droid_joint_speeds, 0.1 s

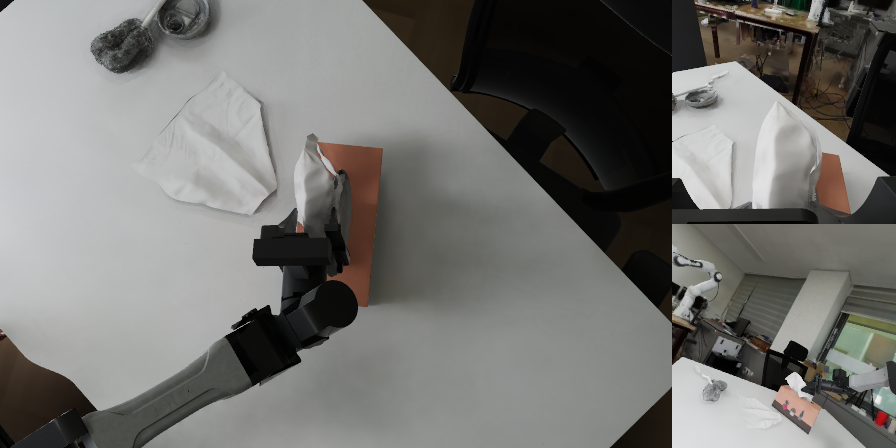R joints -10 146 115 -2 -52 -36, 638 11 169, 64 69 -33, 76 -63 14, 52. Camera 588 -94 1220, 6 7 -100, 76 -64 0

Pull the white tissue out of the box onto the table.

[-0.01, 0.10, 0.22, -0.21, -0.13, -0.14, 0.43]
